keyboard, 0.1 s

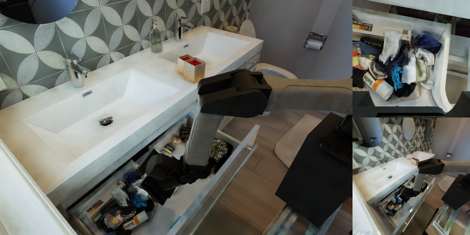R -59 699 405, -56 78 28, 45 0 89, 45. Camera 535, 0 64 77, 100 0 0

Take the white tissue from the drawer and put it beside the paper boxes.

> a4 f5 w1 x1
